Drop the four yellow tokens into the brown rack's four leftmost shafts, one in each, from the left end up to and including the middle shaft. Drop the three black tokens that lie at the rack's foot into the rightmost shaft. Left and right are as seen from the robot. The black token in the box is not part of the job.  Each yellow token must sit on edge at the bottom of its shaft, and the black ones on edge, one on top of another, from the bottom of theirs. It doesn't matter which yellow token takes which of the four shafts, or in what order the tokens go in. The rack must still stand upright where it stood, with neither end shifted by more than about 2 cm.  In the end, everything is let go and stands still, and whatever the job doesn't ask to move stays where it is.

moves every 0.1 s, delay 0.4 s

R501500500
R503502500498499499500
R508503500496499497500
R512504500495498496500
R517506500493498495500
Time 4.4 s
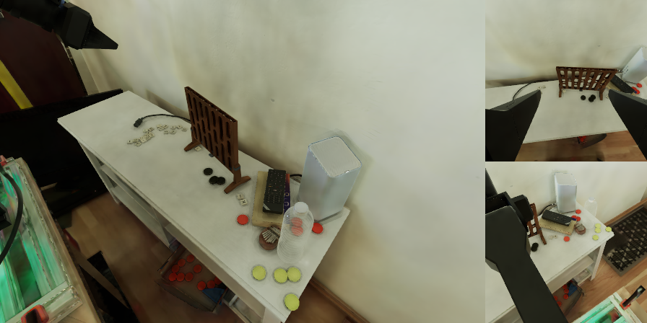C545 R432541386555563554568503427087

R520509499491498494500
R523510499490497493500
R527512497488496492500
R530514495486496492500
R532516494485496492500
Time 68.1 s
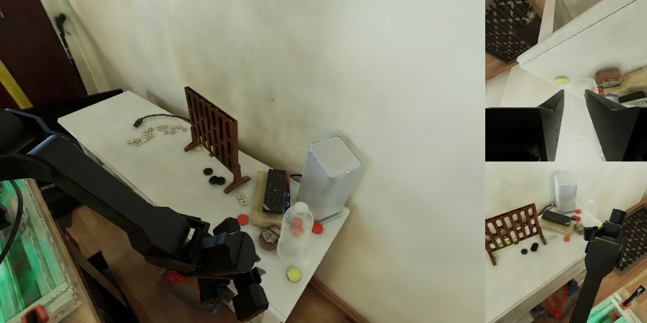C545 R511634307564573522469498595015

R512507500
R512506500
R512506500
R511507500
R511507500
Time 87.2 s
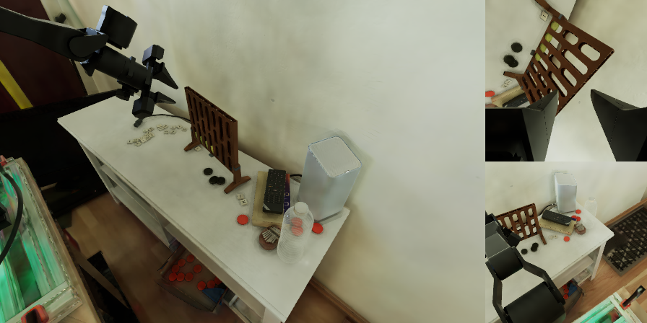C545 R457585405563568537508446584041

R508566481480486496500
R505559480482488497500
R502548482485490498500
R500537485489492499500
R500522491493495499500
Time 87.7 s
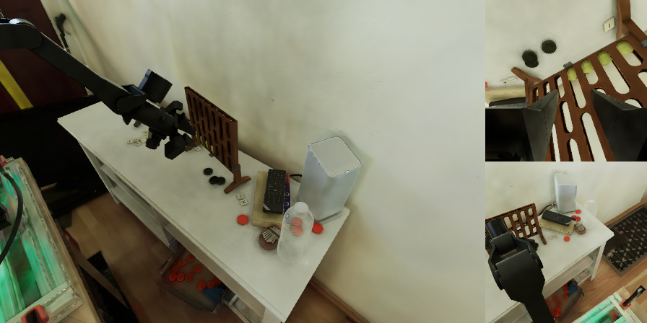C545 R465621398561575527481481596041

R500509496497498500500
hold
hold
hold
hold
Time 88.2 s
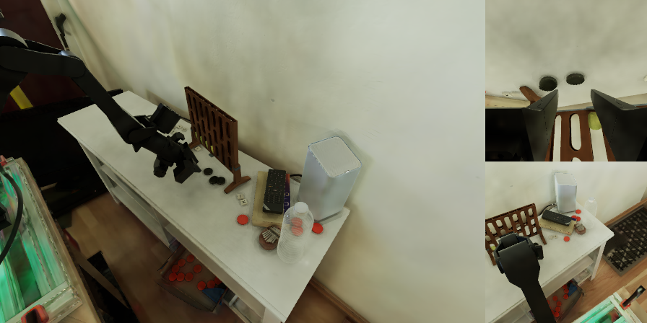C545 R466639392559578520467500594041

hold
R504502503
R507504504
R506504503
R506505503
R506506503
R506505503
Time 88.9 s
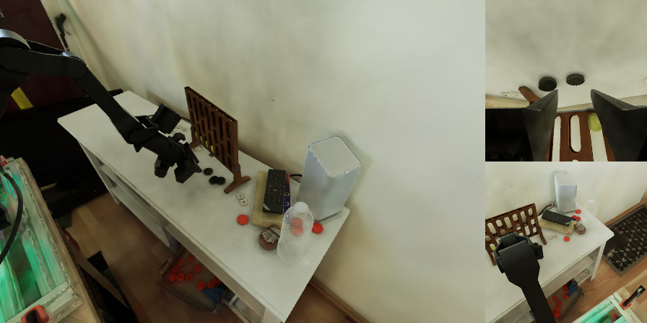C545 R467640392559578520467501594041

R503504502
R503505501
R504504502
R504505502
R504504502
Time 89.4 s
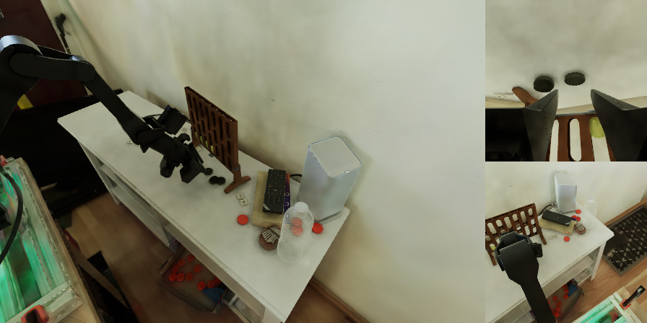C545 R470642394559578520467500594041

R502504501
R502503501
R501505501
R502506501
R502505501
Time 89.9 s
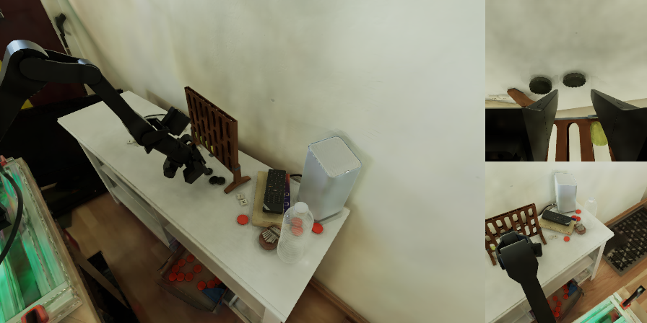C545 R472644395559578520467500594041

R502504501
R502505500
R502505500
R501504500
R500504500
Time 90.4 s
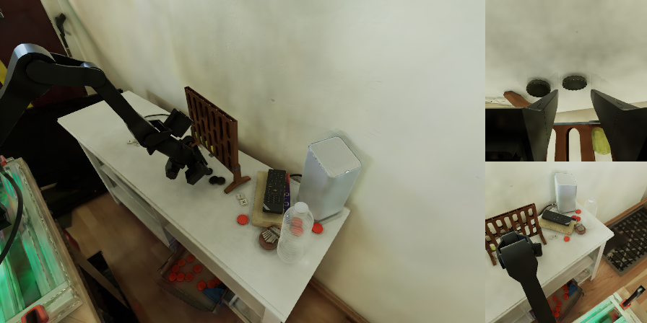C545 R473646395559578520467500594041

R499504500
R499503500
hold
hold
hold
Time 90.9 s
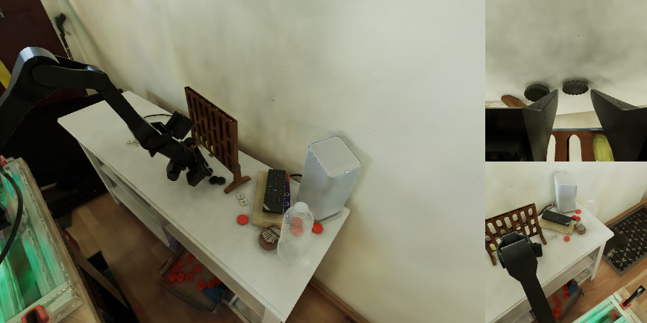C545 R473648395559578520467501594041

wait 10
R500500500500500499484
R500500500500500500484
R500501500500500500494
hold
hold
hold
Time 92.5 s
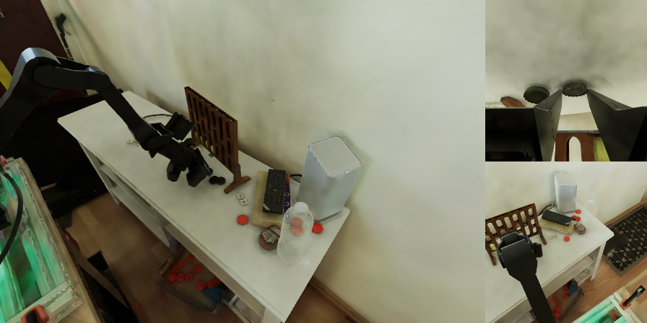C545 R473648395559578520467501594030

R498494499500500500506
R498489498
R499491499
R500496500
hold
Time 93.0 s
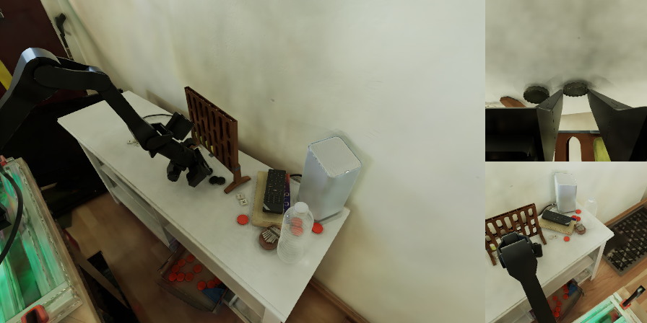C545 R473648395559578520467501594029

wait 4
R499493497
R499487494
R498482487503504501500
R496480482505508502500
R495477477508512502500
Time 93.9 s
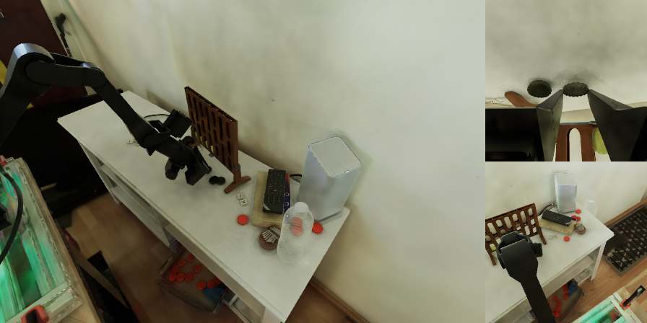C545 R472645395559578520467501594029

R494475475510513502500
R494475472510514503500
R494476472510514503500
R494475473510514503500
R494475473510514503500
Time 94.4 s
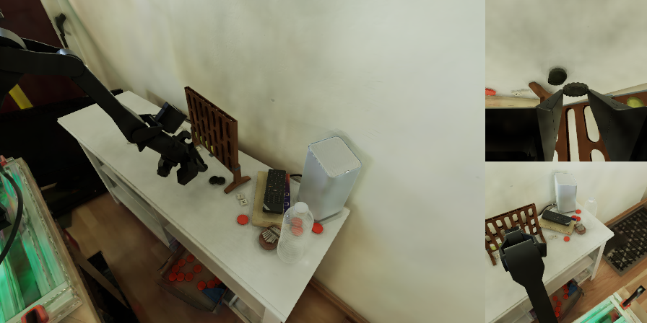C545 R470635387560578519478493597029

R494476473510514503500
R494476474510514502500
R496487484520526506500
R499496494532539510500
R500499501538545511500
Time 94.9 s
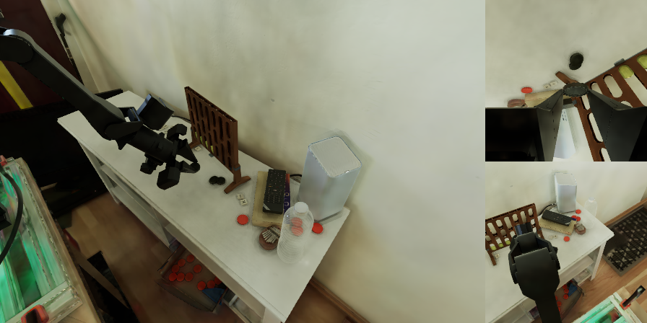C545 R467622374561577518503475597029

R500499500538545511500
R500500500537544511500
R500500500537545511500
R500501500537545512500
R501500500537544511500
